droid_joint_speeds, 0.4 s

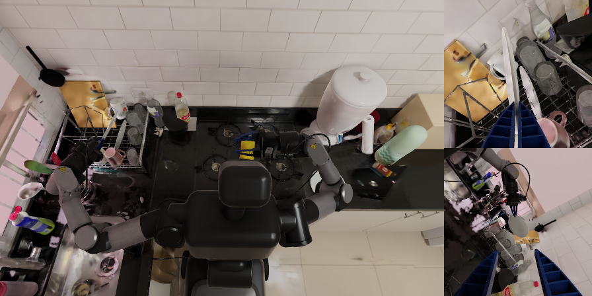R joints -36 -59 -8 -126 50 -61 -2, 278 -28 422, -2 99 -11, 52 10 85, 46. L joints 27 74 49 -76 -55 -57 -2, 388 602 265, 89 -19 -42, -39 -79 -46, 3. Camera -197 49 1271, 48 -2 -88, 0 -100 2

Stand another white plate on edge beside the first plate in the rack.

[0.00, 0.00, 0.00, 0.00, 0.00, 0.00, 0.00, 0.55, -0.94, 0.23, -0.63, 0.52, -0.47, -0.32, -0.96, 1.00]
